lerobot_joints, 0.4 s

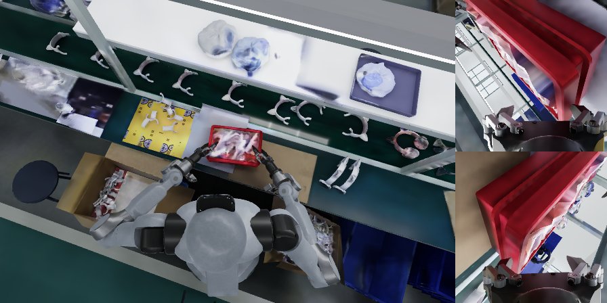R joints -98 56 35 122 -97 13 -1, 423 -205 115, 87 42 -26, -6 61 79, 89. L joints 60 -40 9 -113 89 -2 3, 460 31 112, 69 -67 -26, 25 56 -79, 90. Camera 1 -21 1312, 32 -2 -95, -3 -100 1
{"right_j1.pos": -98.0, "right_j2.pos": 55.8, "right_j3.pos": 34.7, "right_j4.pos": 121.5, "right_j5.pos": -97.0, "right_j6.pos": 13.2, "right_j7.pos": -1.3, "right_grip.pos": 99, "left_j1.pos": 59.9, "left_j2.pos": -40.3, "left_j3.pos": 9.4, "left_j4.pos": -113.4, "left_j5.pos": 88.6, "left_j6.pos": -1.7, "left_j7.pos": 2.5, "left_grip.pos": 100}

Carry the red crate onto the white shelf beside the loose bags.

{"right_j1.pos": -98.2, "right_j2.pos": 55.1, "right_j3.pos": 35.5, "right_j4.pos": 124.4, "right_j5.pos": -95.2, "right_j6.pos": 14.6, "right_j7.pos": -1.4, "right_grip.pos": 96, "left_j1.pos": 59.4, "left_j2.pos": -40.0, "left_j3.pos": 8.8, "left_j4.pos": -116.6, "left_j5.pos": 87.1, "left_j6.pos": -2.9, "left_j7.pos": 3.0, "left_grip.pos": 100}
